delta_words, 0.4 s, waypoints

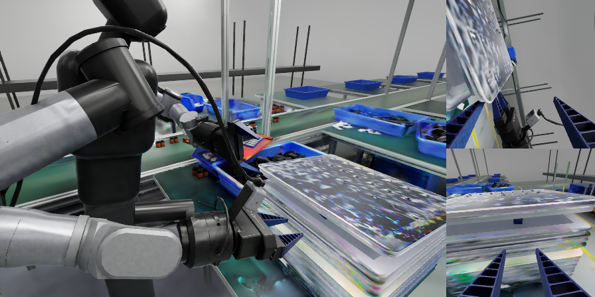R 145 348 381, 91 14 39, 39 0 -92, 47. L 92 258 549, 71 -3 -71, -13 -99 -9, 103. Camera 556, 0 40 92, 100 0 0

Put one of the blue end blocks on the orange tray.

R right 98 up 4 away 47 cw 3 close 1 L right 0
